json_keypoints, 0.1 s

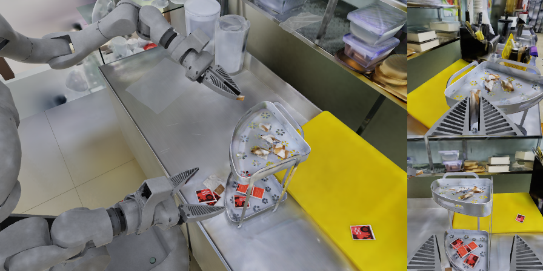R 330 -258 318, 92 0 -38, -2 -100 -3, 119. L 555 -63 392, 39 -83 -41, -90 -43 1, 14. Camera 126 -553 983, 34 53 -78, 84 -54 0
{"right": {"points": [219.7, -257.3, 363.7, 331.7, -188.7, 319.8, 329.2, -327.2, 315.5]}, "left": {"points": [508.8, 36.6, 440.9, 539.6, -69.9, 391.9, 570.4, -55.3, 391.6]}}

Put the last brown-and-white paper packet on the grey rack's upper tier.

{"left": {"points": [537.2, -23.4, 450.1, 567.9, -128.1, 397.8, 595.4, -115.7, 397.9]}}
